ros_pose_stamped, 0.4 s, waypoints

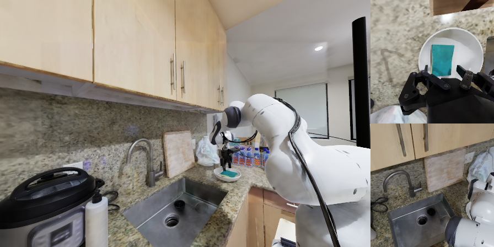R 476 -531 211, -13 0 -99, 3 100 0, 88. Camera 39 401 590, 70 -71 1, -71 -70 -2
pose: {position: {x: 0.4760, y: -0.5306, z: 0.2105}, orientation: {x: -0.017, y: -0.998, z: 0.000, w: 0.066}}
gripper: {position: 0.0880}

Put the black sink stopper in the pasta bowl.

pose: {position: {x: 0.5143, y: -0.4615, z: 0.2797}, orientation: {x: -0.023, y: -0.998, z: -0.002, w: 0.056}}
gripper: {position: 0.0680}
